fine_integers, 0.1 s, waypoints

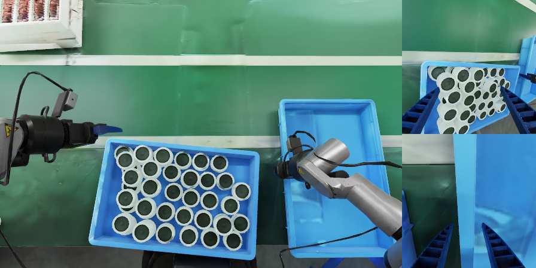R 368 -315 45, 1 0 -100, 0 -100 0, 49. L 463 270 254, 19 -50 -84, 8 -85 52, 101. Camera 294 6 978, 23 -2 -97, -1 -100 2
36751,-31467,4539,31406,-14,125,4932,46340,27029,25386,25828,1698,2265,10127

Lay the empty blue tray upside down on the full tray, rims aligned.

36679,-31362,3046,31405,-20,45,300,46300,27068,25345,25830,1718,2260,10220
